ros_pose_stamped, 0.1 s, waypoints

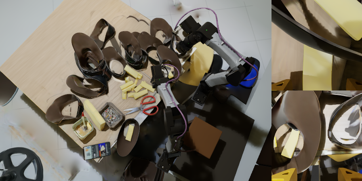R 252 -299 219, 29 -6 -95, -21 -98 -1, 37. L 265 -125 33, 4 -42 -91, -100 -9 0, 49. Camera 199 292 1251, 13 -22 -97, -86 -51 0
right_pose: {position: {x: 0.2518, y: -0.2985, z: 0.2190}, orientation: {x: 0.983, y: -0.106, z: 0.150, w: 0.013}}
right_gripper: {position: 0.0366}
left_pose: {position: {x: 0.2651, y: -0.1249, z: 0.0334}, orientation: {x: 0.720, y: -0.659, z: 0.161, w: 0.145}}
left_gripper: {position: 0.0487}

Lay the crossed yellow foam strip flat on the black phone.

right_pose: {position: {x: 0.2518, y: -0.2985, z: 0.2188}, orientation: {x: 0.982, y: -0.112, z: 0.150, w: 0.018}}
right_gripper: {position: 0.0365}
left_pose: {position: {x: 0.2665, y: -0.1249, z: 0.0172}, orientation: {x: 0.717, y: -0.664, z: 0.158, w: 0.142}}
left_gripper: {position: 0.0484}
